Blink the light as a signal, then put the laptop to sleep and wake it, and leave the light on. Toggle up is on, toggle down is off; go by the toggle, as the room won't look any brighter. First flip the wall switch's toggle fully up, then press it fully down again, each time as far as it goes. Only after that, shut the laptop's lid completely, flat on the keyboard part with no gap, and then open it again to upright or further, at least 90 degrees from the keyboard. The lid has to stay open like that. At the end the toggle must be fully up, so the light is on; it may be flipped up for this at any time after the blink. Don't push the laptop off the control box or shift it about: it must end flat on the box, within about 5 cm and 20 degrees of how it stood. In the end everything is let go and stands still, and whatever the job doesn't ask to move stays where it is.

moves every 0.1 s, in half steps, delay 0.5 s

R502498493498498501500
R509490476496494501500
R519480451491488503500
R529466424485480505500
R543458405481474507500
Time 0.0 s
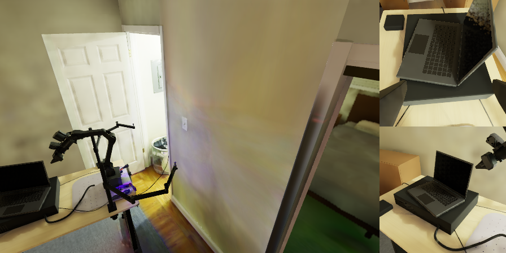C528 R247720532431565468458500591087

R562448387477470506500
R583444378472464504500
R605434375468460500500
R624430376468456499500
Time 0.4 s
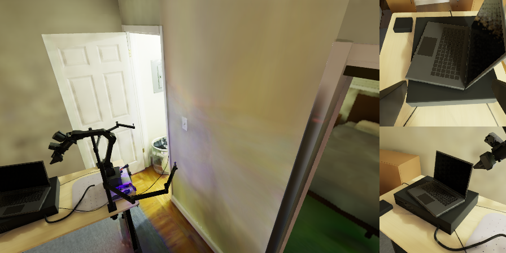C528 R249718525432563462453503588086

R647424386465452495500
R664424399465450491500
R677422417466448487500
R685420440469446483500
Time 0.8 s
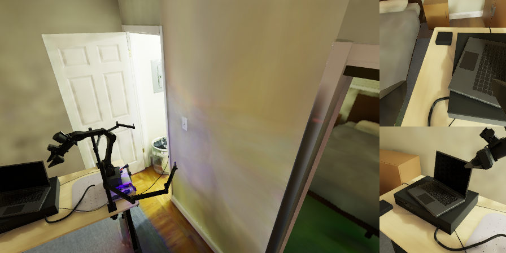C528 R263708502442552438434515574086

R686420463470446481500
R685422484474448479500
R675428503478450478500
R659434519479454477500
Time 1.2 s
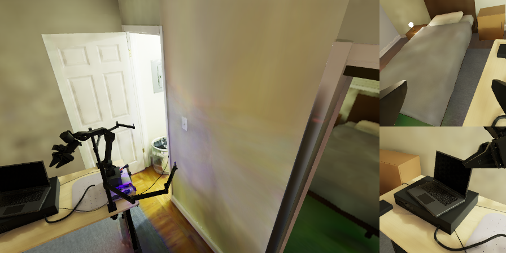C528 R293694479469536412416532543086

R638442531485458480500
R616448536487464481500
R590456534490470484500
R567470528494476487500
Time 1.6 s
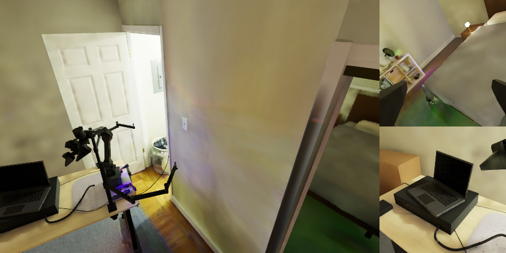C528 R330679472507520402412548503086

R536482519497486492500
R516492509
R503494503
hold
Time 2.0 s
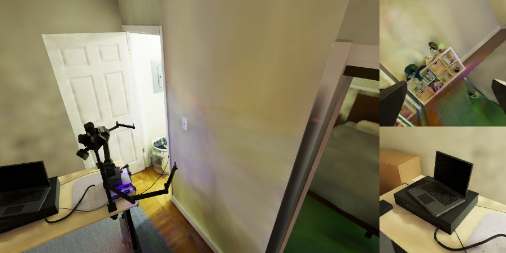C528 R357668477536507407423558475086

hold
hold
R506498500
R525498500501492496500
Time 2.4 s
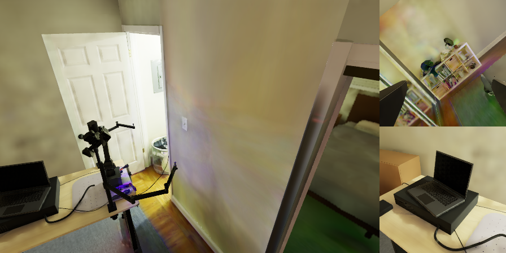C528 R365665480544503410428561467086

R556502497503484490500
R586504498504474488500
R616506504506466485500
R640508513509460482500
R665512530512454479500
R683518551516450478500
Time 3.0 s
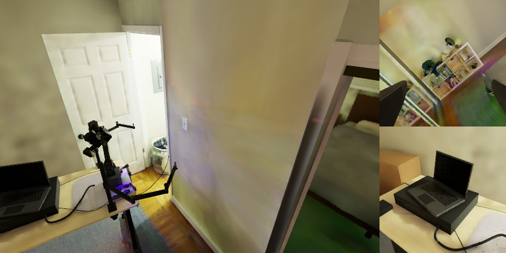C528 R368665480547503412430563465086

R696520578517444477500
R703524609522440478500
R704532641525438481500
R695538672528436484500
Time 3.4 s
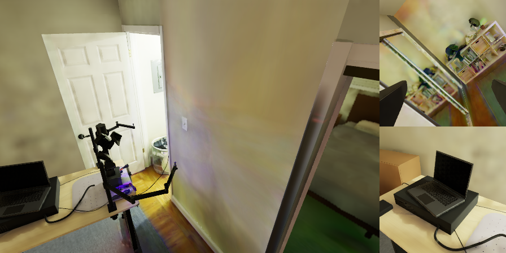C528 R393666481567500425448572454086

R679542698529434486500
R658546724530434488500
R633550744529436492500
R603552754528438496500
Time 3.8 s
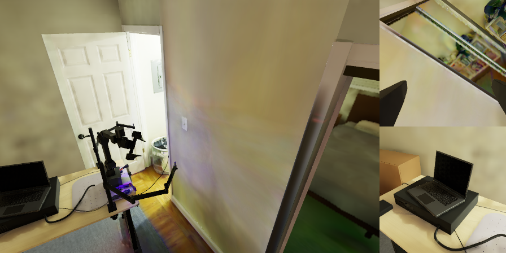C528 R433671499590496456479584450086

R572552757529440498500
R545554751528444501500
R520550734525448504500
R499546712521454505500
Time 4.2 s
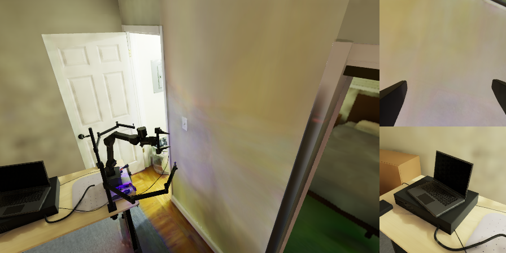C528 R468681541600492498507594466086

R486542679517460505500
R481534646512468504500
R483524603510478505500
R487514562507486502500
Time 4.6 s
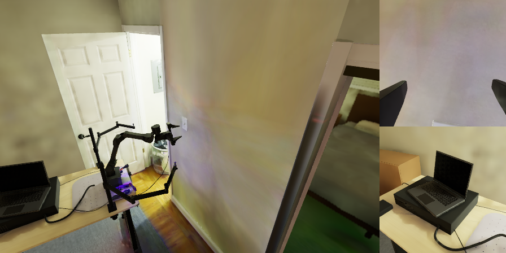C528 R482691587594488532516598488086

R495504521
hold
hold
hold
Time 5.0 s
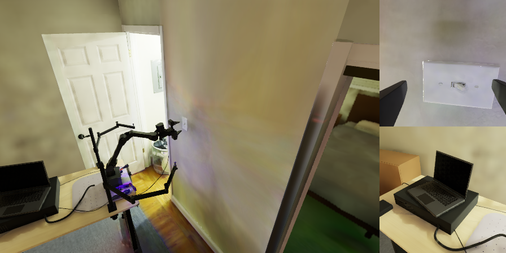C528 R480700625582486556514599504086

hold
hold
hold
hold
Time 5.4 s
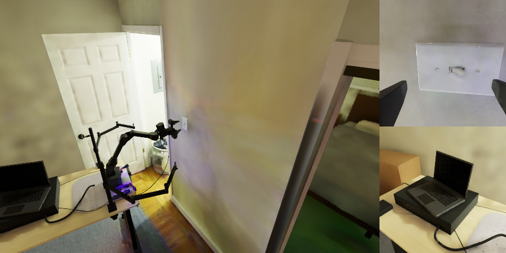C528 R478701633579485560513599508086

R507504508497498503460
R516508516496494506460
R518510521496492506460
R519512519496494506467
R517510519496494506489
R515510518496494506495
R513508514496494506505
R508504510
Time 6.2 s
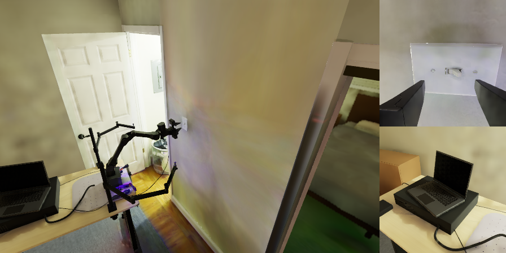C528 R480702635577488562510599506039

R508500510
R510498511
R508500506
R506500506
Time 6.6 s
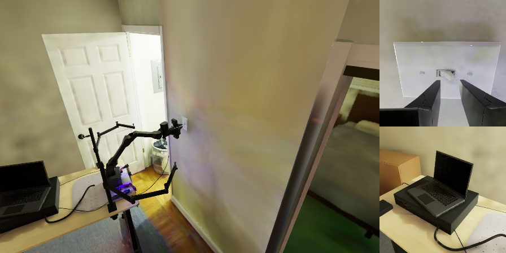C528 R483704638575493566506600504018

R509500507
R507498508
R505490502
R502478499
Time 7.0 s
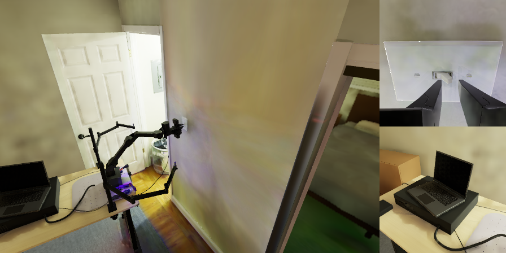C528 R485705640574495567505600503016

R499472498
R498472501
R496476501
R496482499
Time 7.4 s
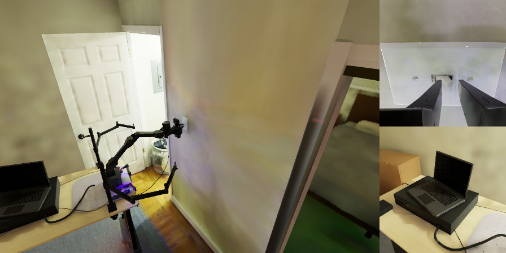C528 R486705641574495567505600503016

R497484499
R497484499
R497486499
R497492499
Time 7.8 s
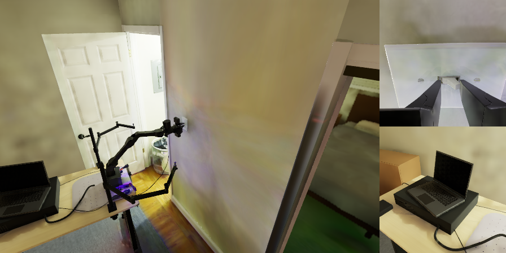C528 R487703641574497567502600502018

hold
hold
hold
R503506501
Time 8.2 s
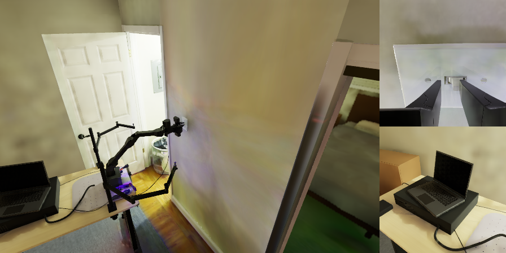C528 R487701641574496567504600503017

R503510501
R503514503
R503514503
R501512504
R503512501
R503512501
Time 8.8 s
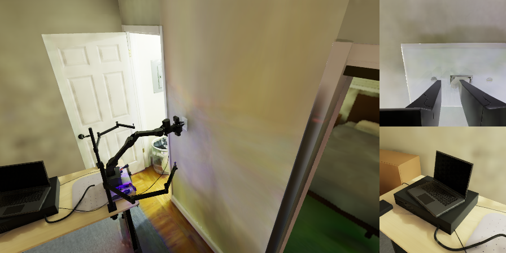C528 R486700641574494567505600503017

R501512502
R501514502
R502516499
R501518502
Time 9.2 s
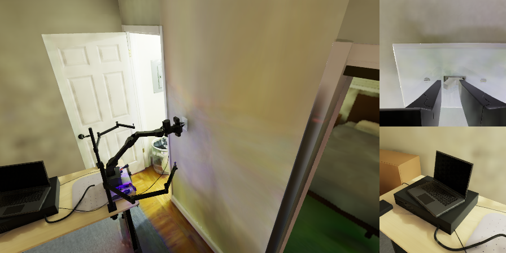C528 R487702641574494567505600503017

R503520501
R503522501
R503520501
R503518501
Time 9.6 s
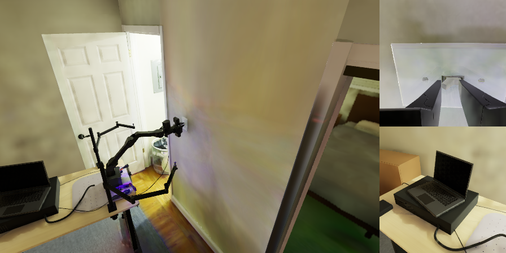C528 R487702641574493567506600503017

R503514503
R503512501
R503506501
hold
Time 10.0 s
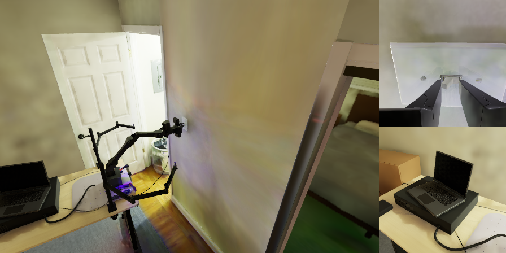C528 R486703641574492567507600504017

hold
hold
hold
R497494499
